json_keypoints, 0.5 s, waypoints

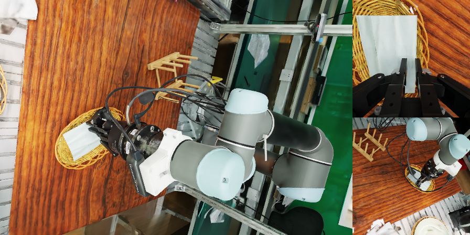R 633 67 69, -3 4 -100, 50 -86 -5, 15. Camera 988 -68 578, -80 12 -58, -59 -20 78
{"arm": {"points": [636.9, 62.1, 188.7, 624.4, 82.6, 69.8, 642.1, 52.3, 67.9]}}

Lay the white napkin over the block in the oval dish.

{"arm": {"points": [618.1, 55.8, 238.7, 592.5, 99.0, 121.2, 636.2, 23.0, 116.6]}}
